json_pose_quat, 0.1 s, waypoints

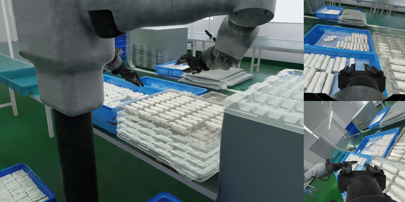R 475 -95 316, 28 90 -33, 59 -44 -68, 47. L 509 187 171, 75 -7 -66, 3 -99 14, 31. Camera -456 -790 567, 69 64 -33, 68 -73 0
{"right": {"position": [0.475, -0.095, 0.316], "rotation": [0.496, -0.795, -0.190, -0.294], "gripper": 0.047}, "left": {"position": [0.509, 0.187, 0.171], "rotation": [0.059, 0.910, 0.043, 0.408], "gripper": 0.031}}

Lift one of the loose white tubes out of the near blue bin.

{"right": {"position": [0.476, -0.095, 0.316], "rotation": [0.494, -0.795, -0.190, -0.297], "gripper": 0.046}, "left": {"position": [0.508, 0.207, 0.133], "rotation": [0.006, 0.938, 0.037, 0.344], "gripper": 0.033}}
